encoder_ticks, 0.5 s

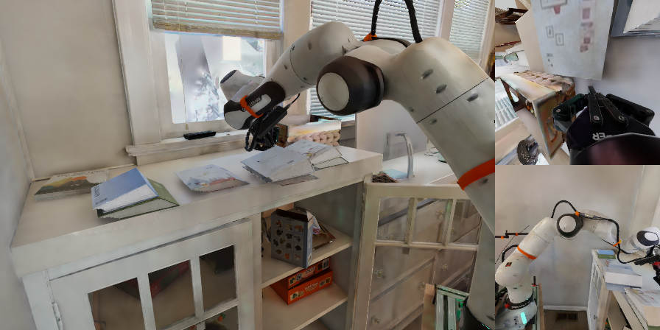R joints -4 40 -24 -70 -22 110 10, 652 -382 25, -18 -55 -81, 38 72 -58, 0. Camera 127 547 277, 55 -79 -27, -82 -57 -3
2006,2501,1776,1246,1801,3298,2164,0

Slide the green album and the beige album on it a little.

2008,2421,1767,1111,1772,3359,2175,0
